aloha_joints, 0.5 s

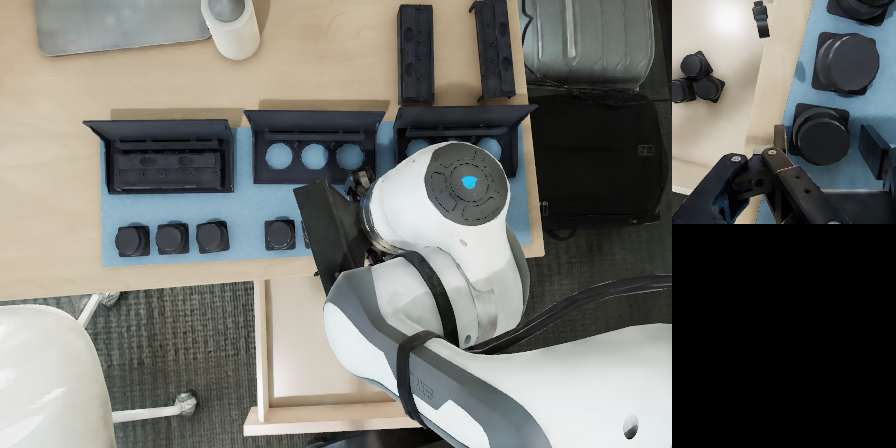R joints -5 39 15 -120 1 160 92, 556 128 27, -1 18 -98, 100 7 0, 57. Camera 525 199 793, 6 -6 -100, -24 -97 4
[-0.095, 0.676, 0.260, -2.103, 0.024, 2.787, 1.610, 0.65]

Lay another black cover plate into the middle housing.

[-0.123, 0.545, 0.288, -2.130, 0.033, 2.685, 1.591, 0.65]
